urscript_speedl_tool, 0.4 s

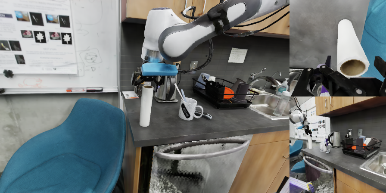R 23 231 626, -6 97 25, -97 0 -24, 88. Camera 408, 3 38 93, 100 -7 0

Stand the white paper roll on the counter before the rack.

speedl(in_tool([0.001, -0.001, 0.001, 0.00, 0.00, 0.00]), a=5)
rq_move(0)
